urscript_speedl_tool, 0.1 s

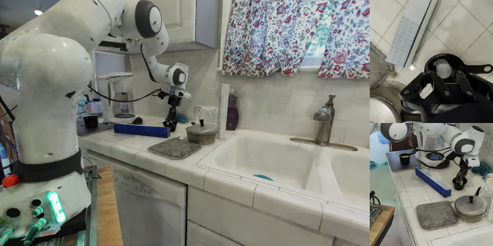R -83 265 1049, -19 98 -6, -16 3 99, 41. Camera 306, 0 24 97, 100 -2 0

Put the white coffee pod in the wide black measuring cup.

speedl(in_tool([0.000, 0.000, 0.000, 0.02, 0.01, 0.00]), a=5)
rq_move(252)
